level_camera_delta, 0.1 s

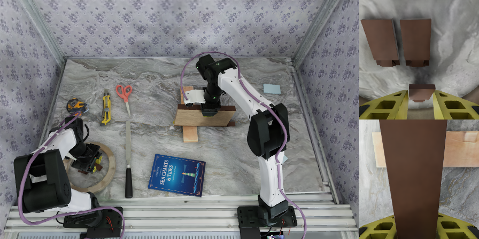R 102 844 518, -13 99 -1, -5 0 100, 22. L -324 945 331, 14 99 -5, 33 0 94, 21. Camera 971, 0 87 49, 100 0 0

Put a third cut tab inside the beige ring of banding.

R500500500500500500478 L500500500500500500479
